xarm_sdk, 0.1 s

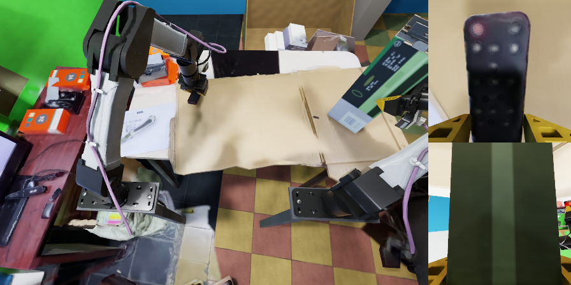R 349 -520 182, 55 63 -54, -72 69 8, 60. L 437 116 90, 13 -7 -99, -27 -96 3, 40. Camera -86 0 737, 42 5 -91, 4 -100 -4
right.set_servo_cartesian([348.7, -519.7, 181.7, 171.2, 56.6, -141.5])
right.set_gripper_position(547)
left.set_servo_cartesian([437.0, 116.2, 89.6, 178.3, -8.5, -15.2])
left.set_gripper_position(364)

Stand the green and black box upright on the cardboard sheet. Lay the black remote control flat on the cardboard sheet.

right.set_servo_cartesian([356.7, -526.6, 209.1, 178.0, 59.5, -136.6])
right.set_gripper_position(174)
left.set_servo_cartesian([435.4, 79.6, 66.8, 179.7, -9.0, -14.1])
left.set_gripper_position(0)
